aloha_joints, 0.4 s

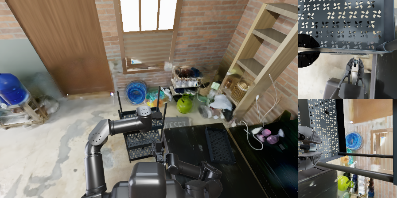R joints -34 -46 63 -135 -75 18 -77, 443 -86 848, 88 5 -47, 6 -100 0, 20. L joints -121 11 -96 -92 43 89 -69, 459 14 1021, 7 1 -100, -98 -17 -7, 4. Camera -91 13 1943, 69 -4 -73, -3 -100 2
[-2.119, 0.189, -1.676, -1.602, 0.746, 1.545, -1.199, 0.04, -0.586, -0.803, 1.106, -2.355, -1.310, 0.319, -1.346, 0.21]

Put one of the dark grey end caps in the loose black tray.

[-2.119, 0.189, -1.676, -1.602, 0.746, 1.545, -1.199, 0.00, -0.592, -1.079, 1.145, -2.643, -1.427, 0.278, -1.357, 0.00]
